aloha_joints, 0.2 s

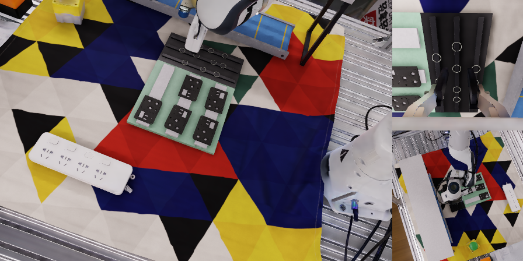R joints -20 21 -5 -134 4 155 16, 469 -217 56, 1 0 -100, 1 -100 0, 28. Camera 399 423 743, -1 -49 -87, -94 -30 18
[-0.342, 0.367, -0.083, -2.341, 0.072, 2.712, 0.281, 0.35]

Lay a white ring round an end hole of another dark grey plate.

[-0.320, 0.474, -0.076, -2.218, 0.067, 2.691, 0.316, 0.34]
